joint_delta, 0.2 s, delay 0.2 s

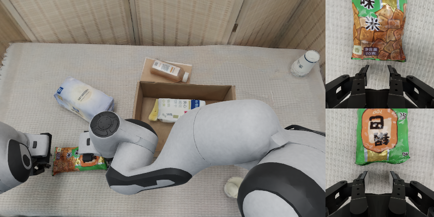R joints -7 42 48 -123 -48 149 -67, 397 160 32, -2 14 -99, 99 11 0, 40. L joints 19 11 2 -154 -8 164 67, 377 398 31, 0 -4 -100, -99 -12 1, 32. Camera 215 -27 876, 41 1 -91, 2 -100 0

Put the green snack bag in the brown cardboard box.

R515515491518492498504501 L504520494512496512511501
